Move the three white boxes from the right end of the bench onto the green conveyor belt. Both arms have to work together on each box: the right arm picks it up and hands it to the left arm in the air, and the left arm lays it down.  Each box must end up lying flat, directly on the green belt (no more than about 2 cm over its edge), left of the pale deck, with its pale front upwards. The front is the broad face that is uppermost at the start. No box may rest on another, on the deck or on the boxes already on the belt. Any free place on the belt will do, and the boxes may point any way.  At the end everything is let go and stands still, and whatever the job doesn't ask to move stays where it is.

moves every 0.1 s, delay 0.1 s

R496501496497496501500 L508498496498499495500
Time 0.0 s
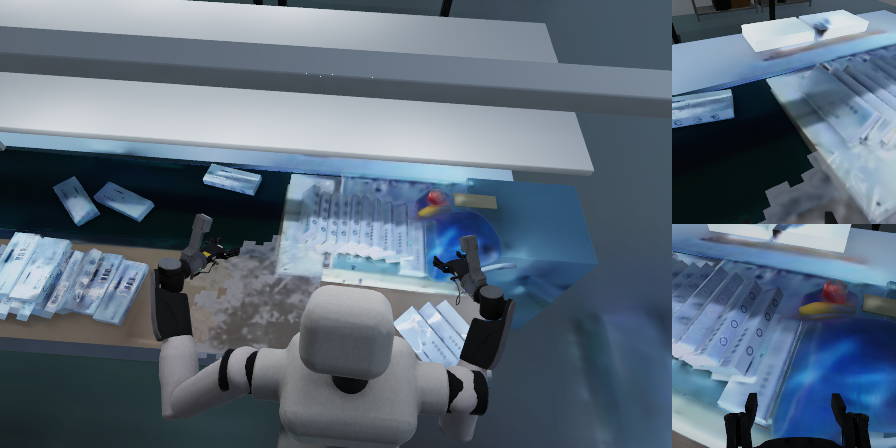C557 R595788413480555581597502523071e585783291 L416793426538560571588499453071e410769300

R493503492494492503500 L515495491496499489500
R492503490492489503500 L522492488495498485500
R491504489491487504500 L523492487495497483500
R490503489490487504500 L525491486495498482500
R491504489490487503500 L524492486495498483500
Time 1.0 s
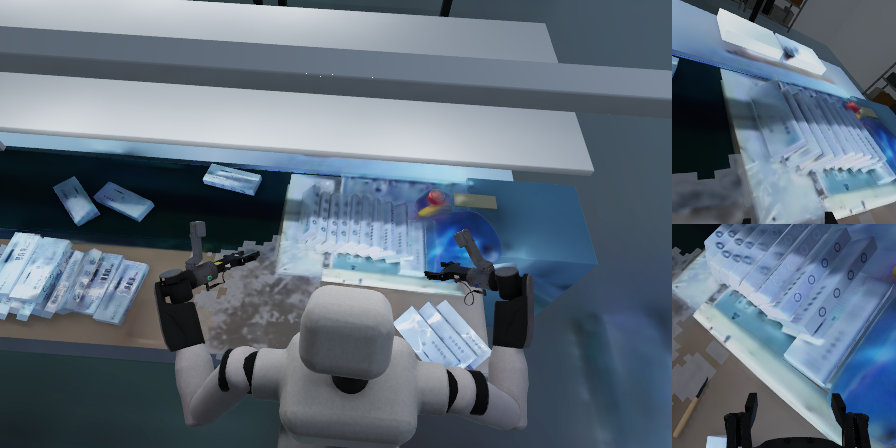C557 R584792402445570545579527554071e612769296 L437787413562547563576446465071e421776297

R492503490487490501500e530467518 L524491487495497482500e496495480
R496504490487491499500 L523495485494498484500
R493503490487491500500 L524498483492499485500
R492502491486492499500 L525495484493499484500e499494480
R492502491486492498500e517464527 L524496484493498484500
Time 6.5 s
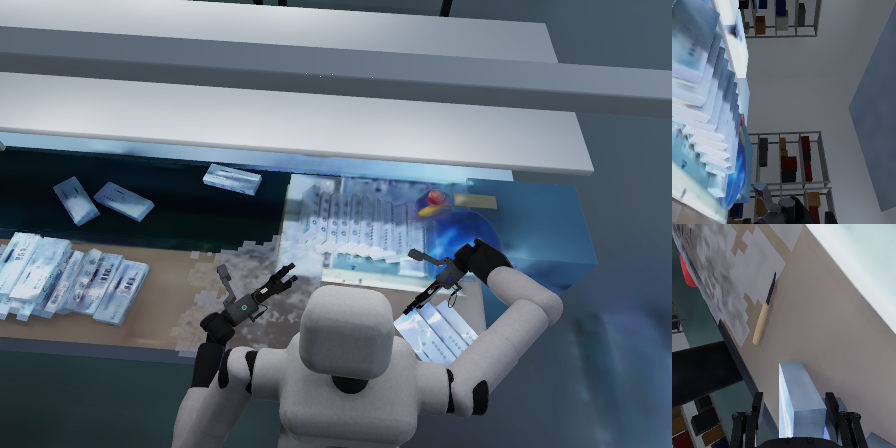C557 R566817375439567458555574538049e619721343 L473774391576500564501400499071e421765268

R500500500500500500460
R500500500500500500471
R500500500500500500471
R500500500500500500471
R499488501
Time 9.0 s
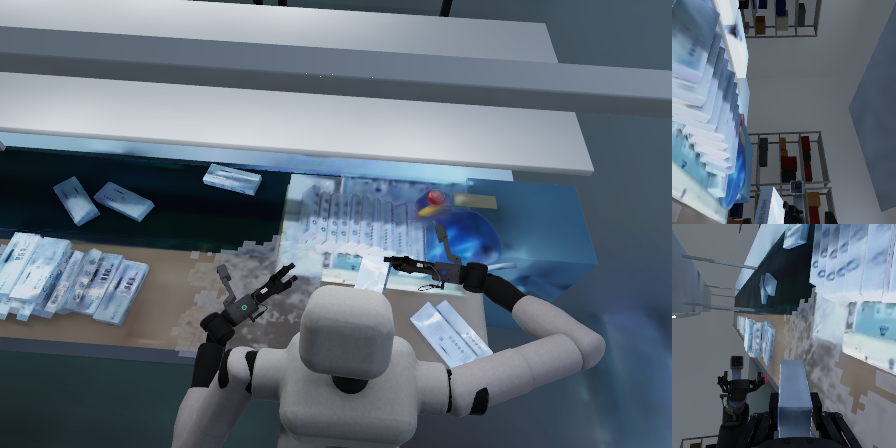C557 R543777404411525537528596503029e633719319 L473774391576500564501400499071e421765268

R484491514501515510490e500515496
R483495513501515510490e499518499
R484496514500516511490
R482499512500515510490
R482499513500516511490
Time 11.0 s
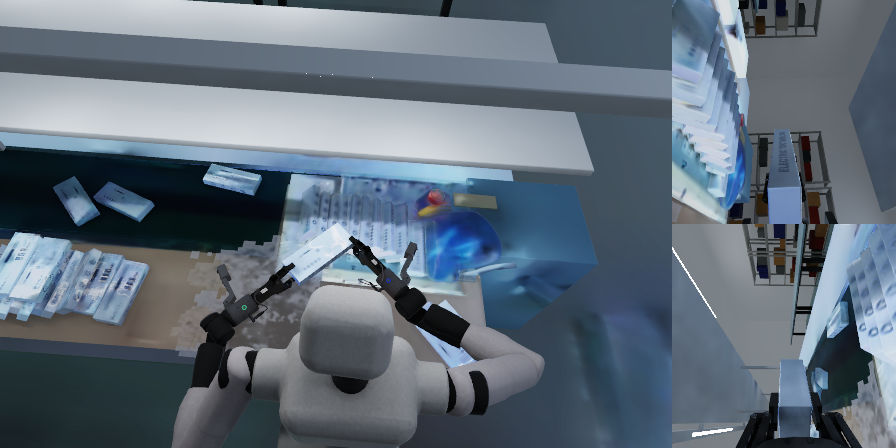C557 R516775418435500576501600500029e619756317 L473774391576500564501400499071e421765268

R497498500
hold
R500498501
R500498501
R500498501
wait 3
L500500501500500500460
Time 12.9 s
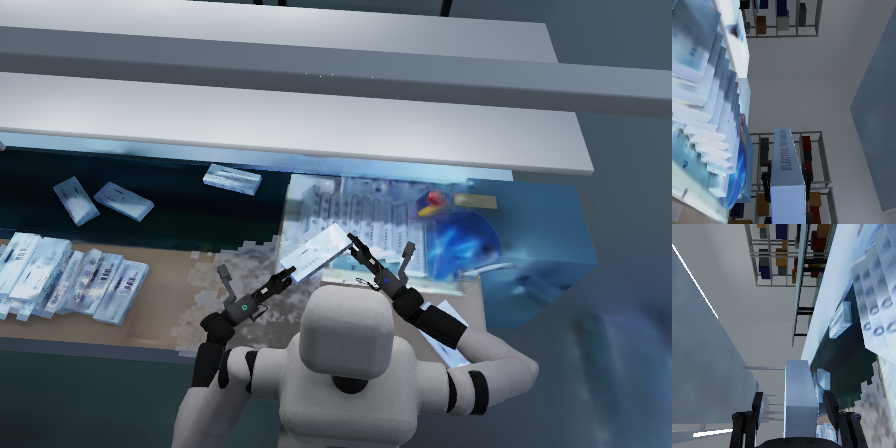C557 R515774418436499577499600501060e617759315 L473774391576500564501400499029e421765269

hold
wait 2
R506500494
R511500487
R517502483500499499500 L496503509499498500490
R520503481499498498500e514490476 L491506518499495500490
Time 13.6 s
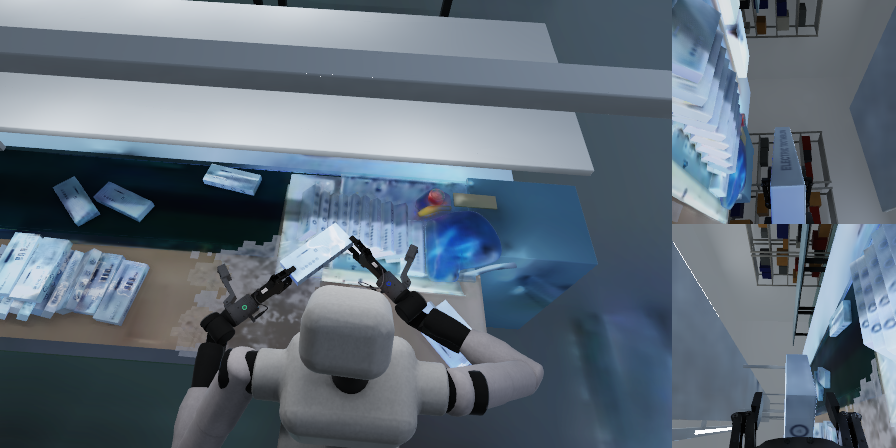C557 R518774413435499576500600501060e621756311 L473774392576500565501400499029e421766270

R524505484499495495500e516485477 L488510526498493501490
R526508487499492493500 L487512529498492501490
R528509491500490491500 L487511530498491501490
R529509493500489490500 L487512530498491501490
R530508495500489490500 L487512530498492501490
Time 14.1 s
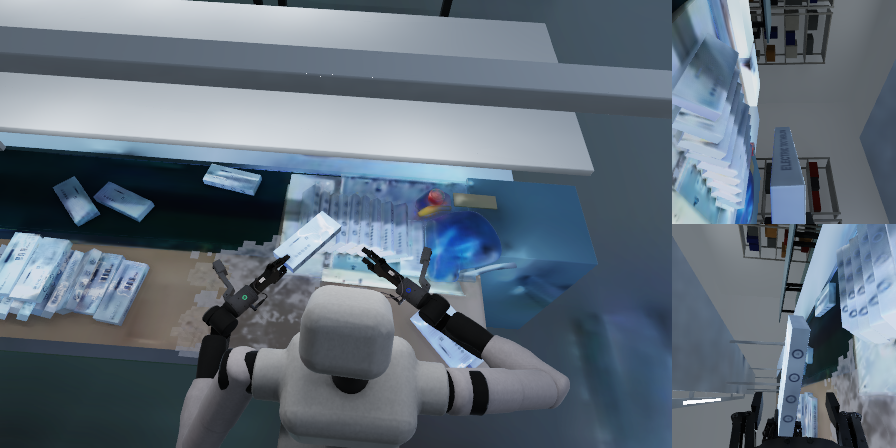C557 R528777406425507566509600501060e628748305 L467779405567504574502400503029e423770276

R530507495501490490500e510482493 L486512531498492501490
R529507495501490490500e507485493 L486511531498492501490
R529508494500489491500 L487511530498492501490
R530508494500489490500 L487512530498491501490
R530506495501489490500 L487512530498491501490
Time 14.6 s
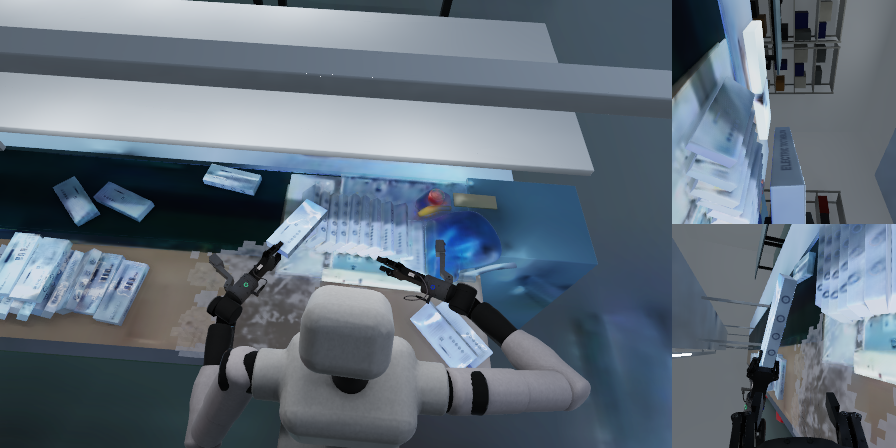C557 R542781400414522546527596505060e632738303 L459786422553508584504400507029e426776286

R529505495501489490500 L487512530498492501490
R529506496500490491500 L487511530498492501490
R528505496500490491500 L487511531498492501490
R528506495501489491500 L487511531498492501490
R528505495501489491500 L487511531498492501490
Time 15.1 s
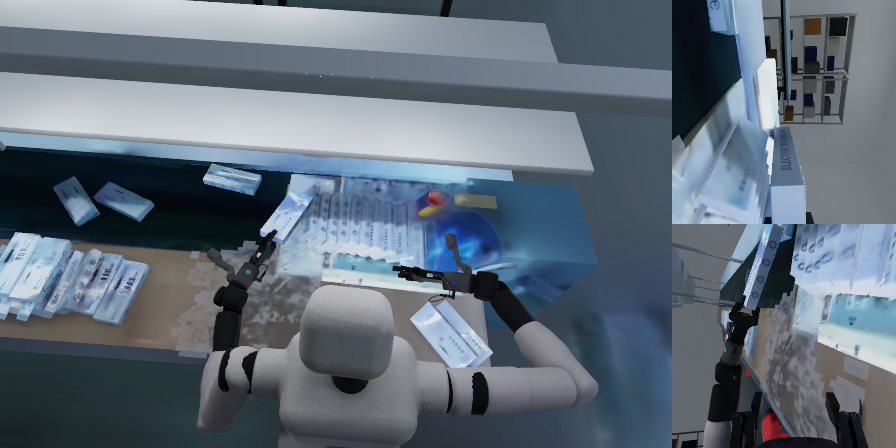C557 R556786395411537527541590512060e633735304 L452792437540513591505401512029e430780296

R528505496500489491500 L487511530498491501490
R526505495500489491500 L488511530498491501490
R525505496501490492500 L488511530498492501490
R524508495501490492500 L488511531498492501490
R524510495500490492500 L487511531498492501490
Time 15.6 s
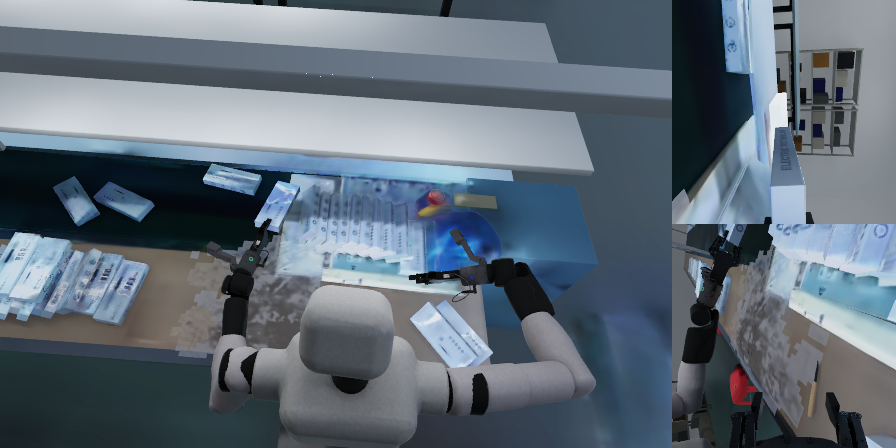C557 R569790390415552509552582522060e633734309 L445798452525517595505401516029e435782309

R522512495500490492500 L488512530498492501490
R521513496500490493500 L487512530498492501490
R520515496500491493500 L489514529498492500490
R519515497500492494500e498490514 L490515526498493500490
R512509498500495496500e500489510 L496511516499496500490
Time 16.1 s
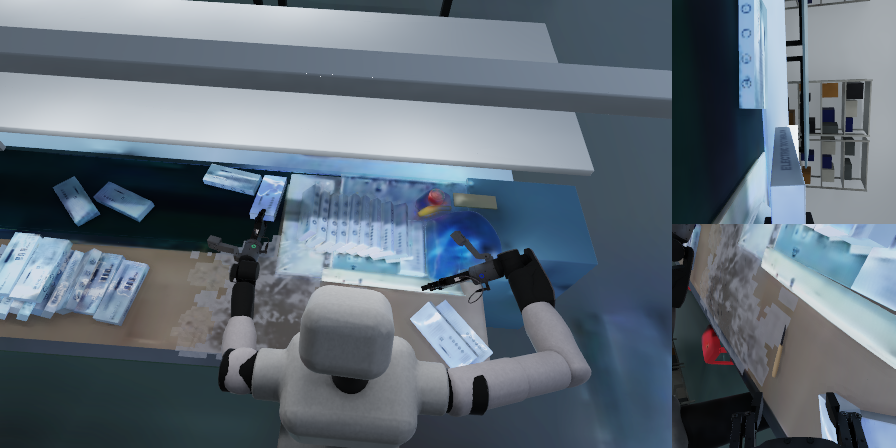C557 R579798386422562493557576532060e632733314 L439805466511521597503402520029e439781321

R513508499500496495500 L498512510
R513509498501495495500 L498516507500499501490
R512511498500495496500 L498518506499498501490
R506506499500497498500 L500510504
R505505500500497498500e499492507 L501507502
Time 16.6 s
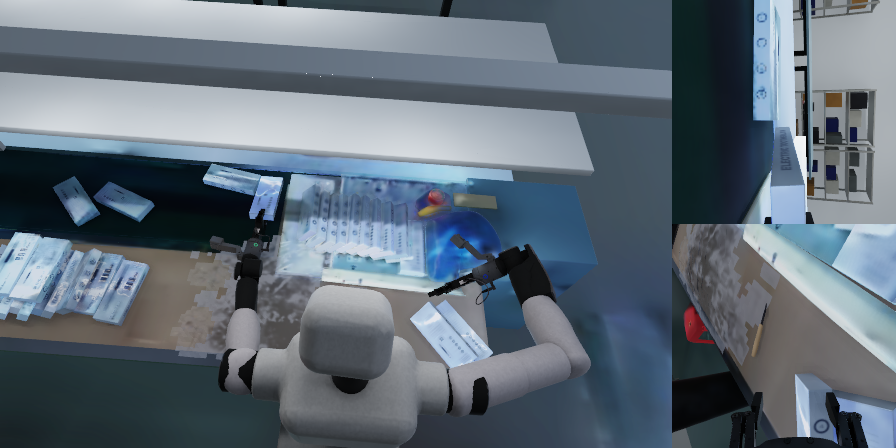C557 R585803385427568488560571536060e632730318 L438812469508521597503402521029e441780326

R506505499500497498500e499490508 L501508501
R507505500500498498500 L501510500
R506503500501498498500 L502508501
R505504499500498498500 L501506501
R504504499500498498500 L501506501
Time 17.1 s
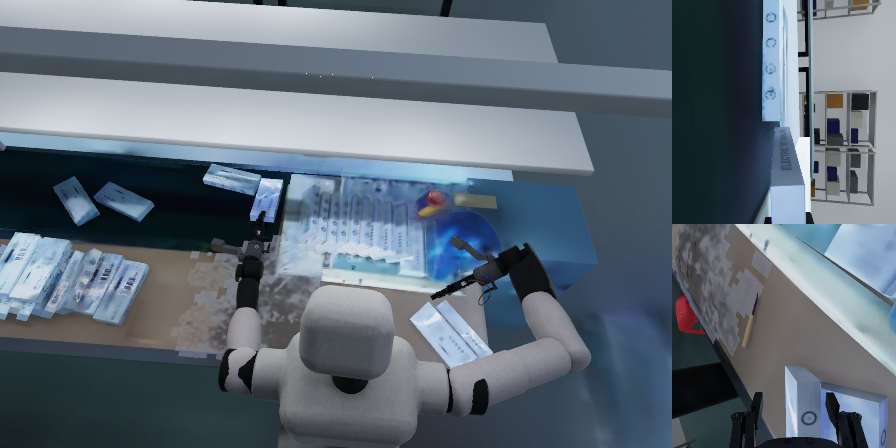C557 R588805384430570484561569539060e631727321 L438815469508521597503402521029e441780328

R505504499500498498500e499492507 L501507500
R504503500e499491507 L502505500
R504501502 L502503501
R501499502 L502502500
L502501500
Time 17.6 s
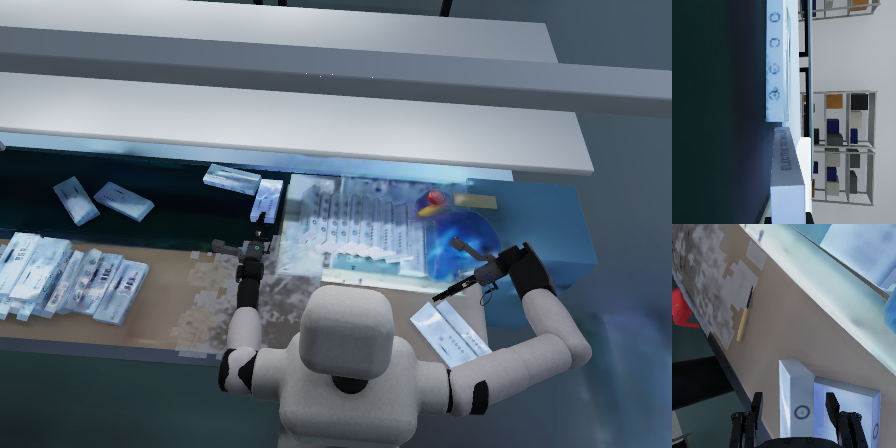C557 R589806383432571483561568540060e631726322 L437817470507521598503402520029e441780328

L502502500
L502502500
L502502500
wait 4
R496505500500499502500 L500501499496500500540
R492509499499499503500 L500502498492500500540
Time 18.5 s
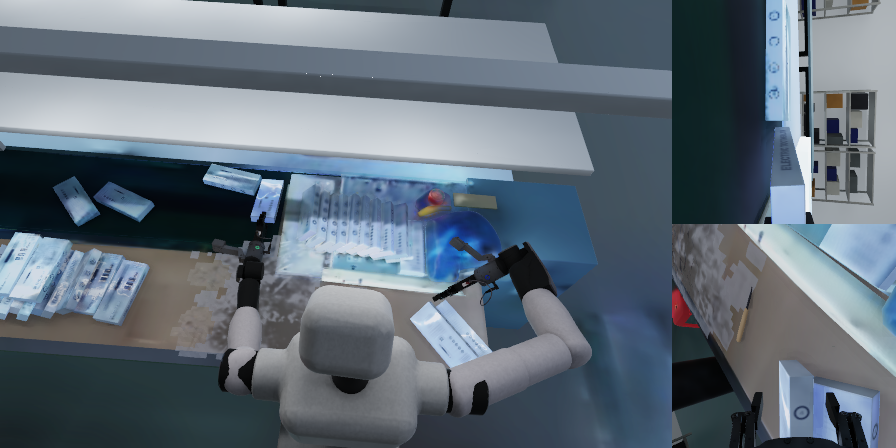C557 R589807384431571483560568541060e631726323 L438818470508523597504403523033e441780328

R488514496498500504500 L499499498491500500536
R487516496498500505500 L497495500491500501517
R490515495499500503500 L495494493496500501500
R492511495 L495493488
R493507495e500496502 L495499484
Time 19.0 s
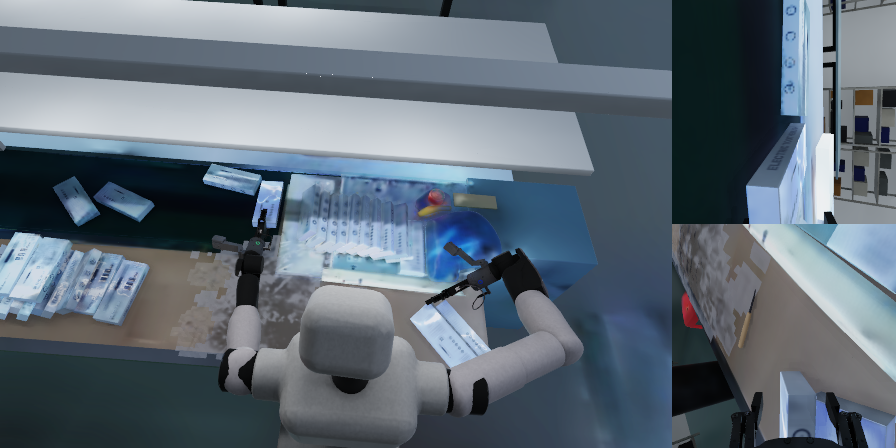C557 R584813382428567482557572539060e629729325 L439818467509535593505406534069e441780327

R495506495e500495503 L495500486
R498505496 L495498490
R497503498 L495498492
R497503498 L495499493
R497503497 L495499493
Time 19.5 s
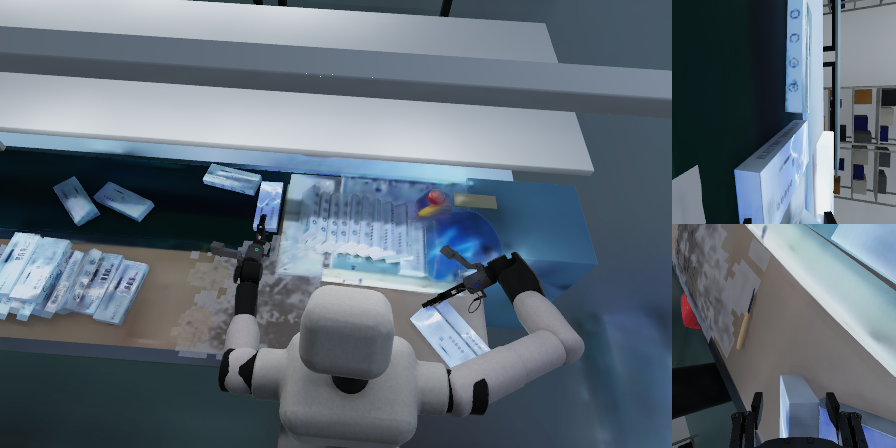C557 R581815381428566482557572539060e629729325 L439818462509534594505406534069e440782321

R497503497 L495499492
R498503498 L495499493
R499502499 L495499496
L495499498
L495498500
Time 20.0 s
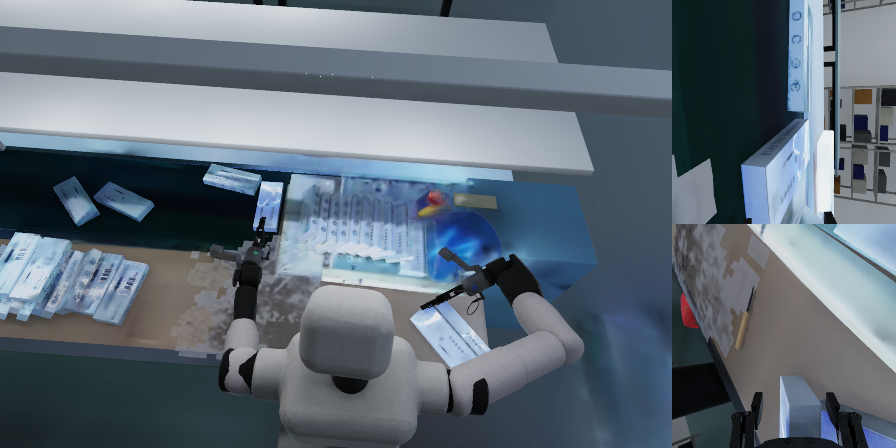C557 R580817380428566482557573539060e629729325 L439818459509534593505406534069e440782319

L495499500
L495499500
L495498500
L497498500
hold
hold
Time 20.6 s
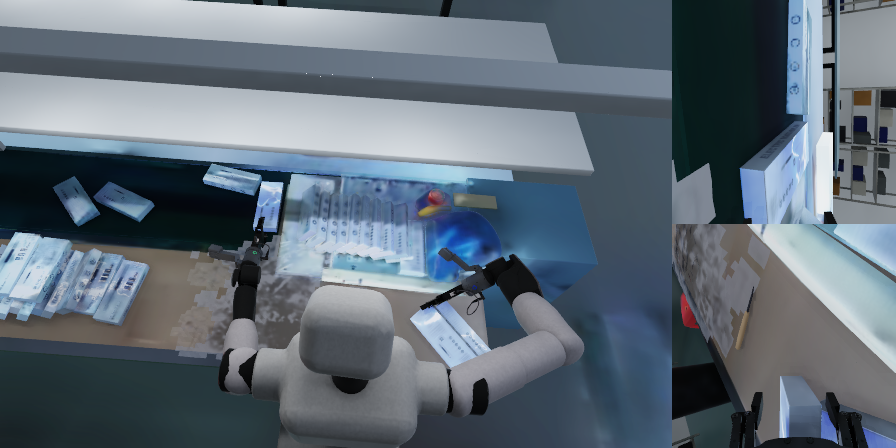C557 R580817380428566482556573539060e629729325 L438817459508534594505406534069e439782318

hold
R500500500500500500460
R500500500500500500460
R500500500500500500460
R500500500500500500471
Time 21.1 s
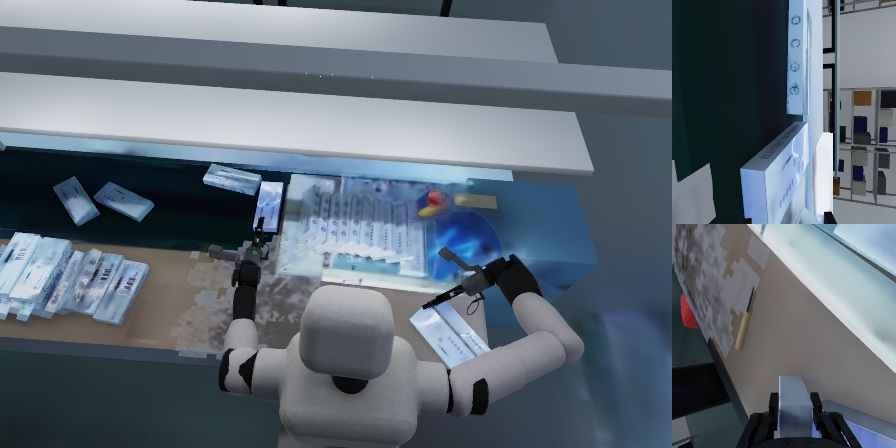C557 R580817380428566482556572539030e629729325 L437817459508534594505406534069e439782318

R500500500500500500471
R500500500500500500471
R499489501 L504494493501502499500
R498479501 L509487486501505499500
R498469503500501501490 L512481480502508499500
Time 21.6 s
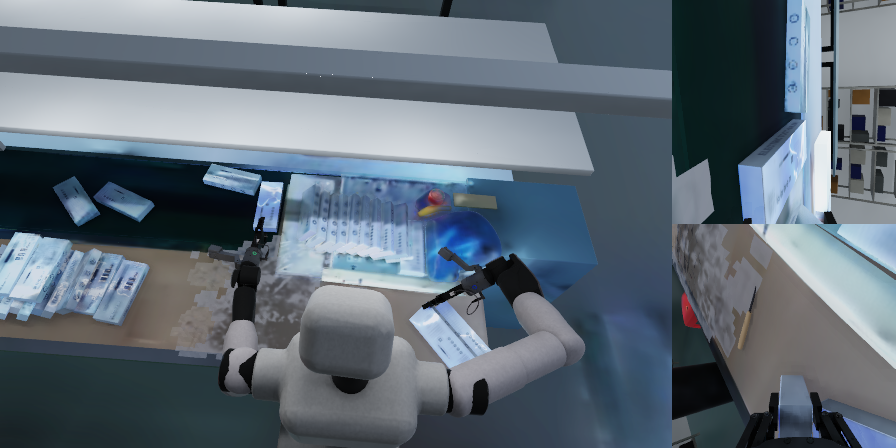C557 R580813380428566481557573539029e630728323 L439815456512534594505406533069e438782315

R498465503 L513478478503509498500
R495466506501503503490 L513478476503509499500
R491468509501506504490 L513479476503509499500
R487475511500509506490 L513479476503510498500
R483480514500511508490 L513480475502510499500
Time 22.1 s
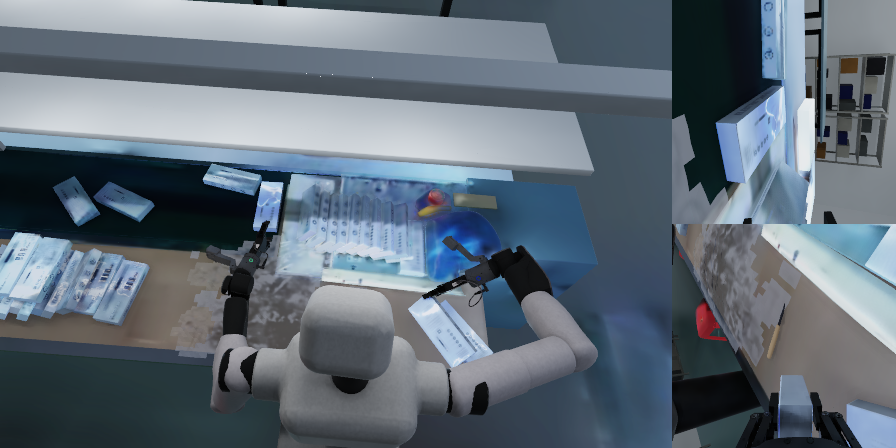C557 R576798384422562488555576535029e632724319 L446803445529528592506404527069e433782304

R480486514500514509490 L512480474503510499500
R478489515500515510490 L513480474503510498500
R478490514499514511490 L512483473503510498500
R478491514499514511490 L513483472503510499500
R478491515499515511490 L512485471503510499500
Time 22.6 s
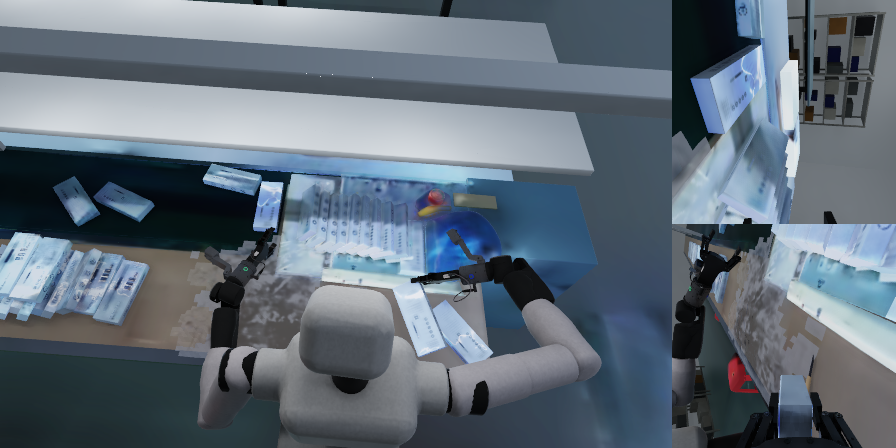C557 R565791393412546511547586521029e634726315 L453794432545522586507402521069e428779295

R478491514499515510490 L513484471503511498500
R477490514499514510490 L512486471503511498500
R476490514500514511490 L512486471503511499500
R476490514500514511490 L512487470503511498500
R477491513499514511490 L512486470504511498500e495492484
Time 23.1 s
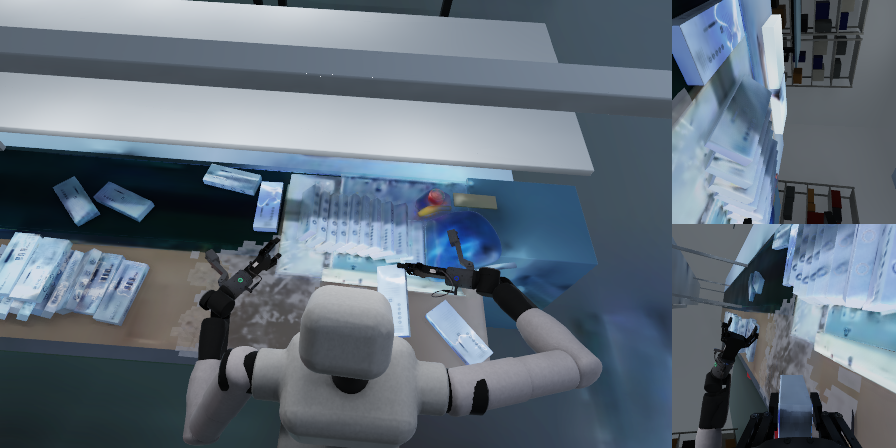C557 R553786403411528536534594510029e634728312 L459785417563515577507401514069e423775286

R476490514499514511490 L511488470503511498500
R475490514499514511490 L512486470503510498500
R474489513499514511490 L512486470503510498500
R474489513500514511490 L513486470503511498500
R473489513500513512490 L514488471503511498500e480482490
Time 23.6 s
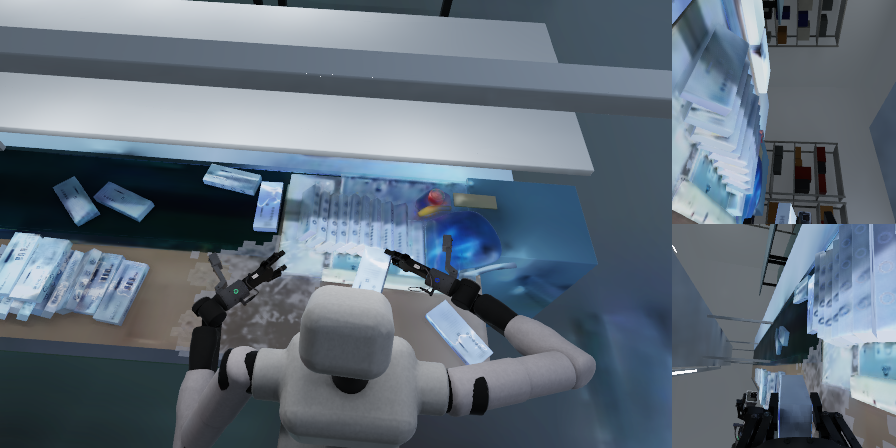C557 R543780412422512561517598502029e632733313 L465778401577508564505400507069e419770280

R473489514499513512490 L516489471503511498500e478480491
R472490513499513511490e487532504 L522496472502512499500
R470489512500512510490e483538502 L526498474503512498500
R469494505500507507490 L526499479503511498500e488491502
R470498500500502504490 L523499484502508498500e482487504
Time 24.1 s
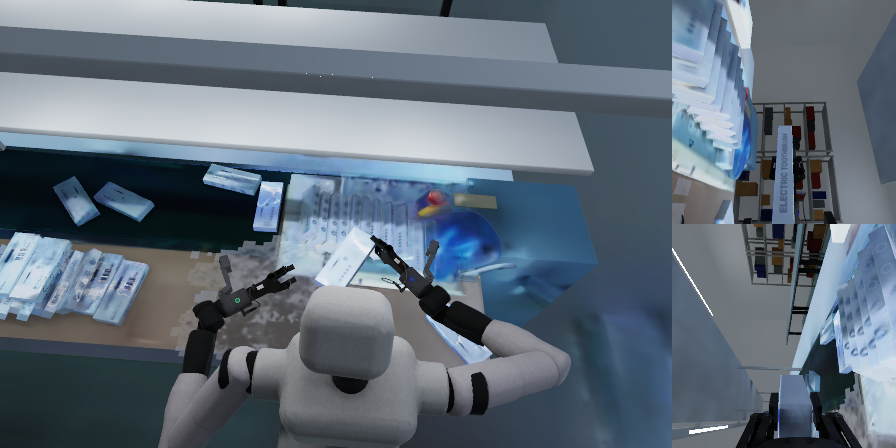C557 R531776419436501577501600500029e627745316 L475774389588501548501400500069e413764277

R476498500 L520502485501508499500
R486498500e491519495 L512502491500505499500
R489499499e491520491 L504501498e486488504
R490500500 Le482484505
R488500500 L501503497
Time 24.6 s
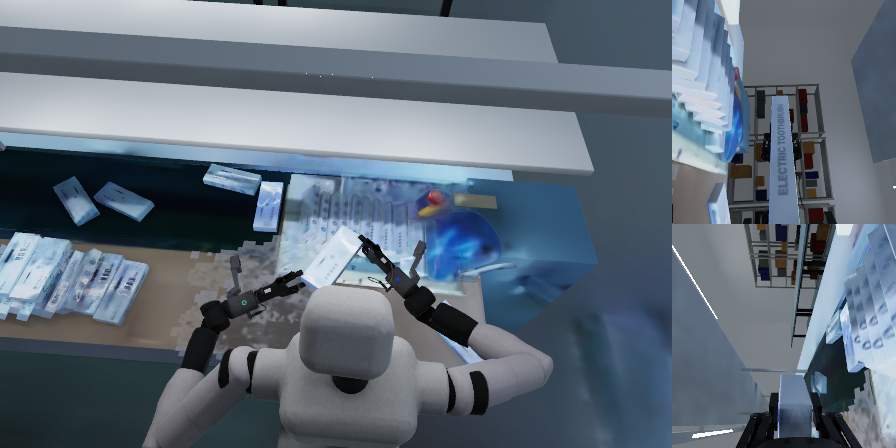C557 R523776419436500577500600501029e622753316 L480774386591499543500400498069e408761279

R490498501 L501502498
R492498501e491514494 Le491491502
R492499500e491516492 Le487488504
R493500500 L501501498
R493500500
